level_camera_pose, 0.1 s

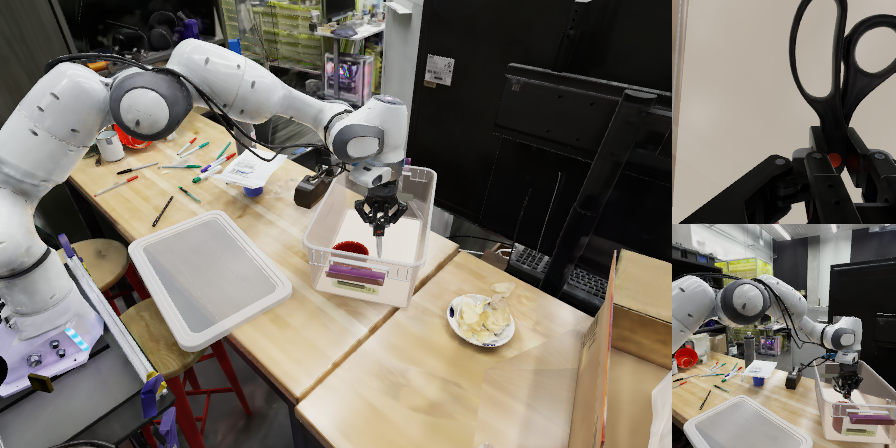R 110 640 793, -1 100 -5, 100 0 -4, 18. Camera 699, 0 62 79, 100 0 0
R528660448499600495600500496018

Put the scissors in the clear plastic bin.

R529665450500600500600500495000
